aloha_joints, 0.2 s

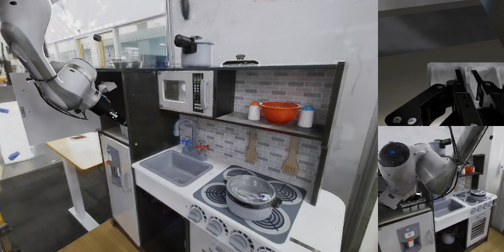R joints 10 27 15 -115 -93 148 -62, 656 239 133, 69 -19 -69, -26 -96 0, 17. Camera 193 -469 360, 76 59 -29, 61 -79 -1
[0.172, 0.467, 0.269, -1.999, -1.622, 2.583, -1.084, 0.19]

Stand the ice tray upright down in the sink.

[0.171, 0.476, 0.270, -1.990, -1.628, 2.588, -1.088, 0.00]
